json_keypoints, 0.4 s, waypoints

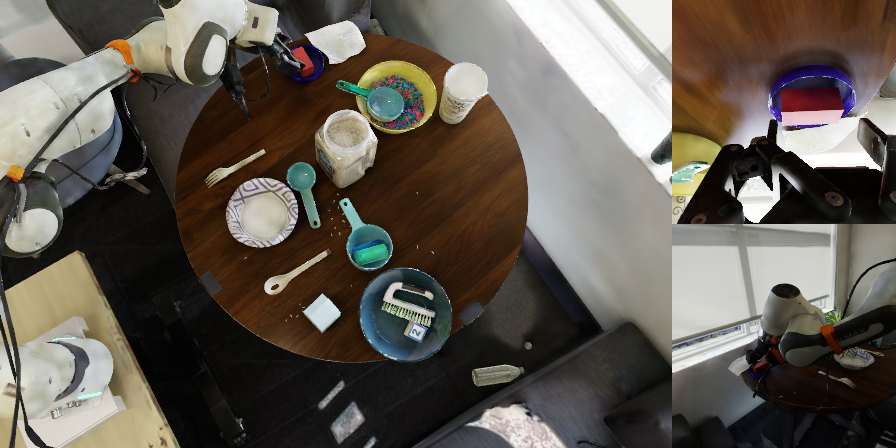R 792 307 56, 55 -6 -83, 10 99 0, 74. Camera 504 -317 968, 16 25 -96, 84 -54 0
{"arm": {"points": [726.6, 314.0, 156.2, 787.5, 260.7, 56.0, 797.3, 353.9, 56.1]}}

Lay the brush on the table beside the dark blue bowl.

{"arm": {"points": [641.5, 229.1, 208.3, 694.0, 174.4, 104.3, 713.4, 265.5, 107.9]}}
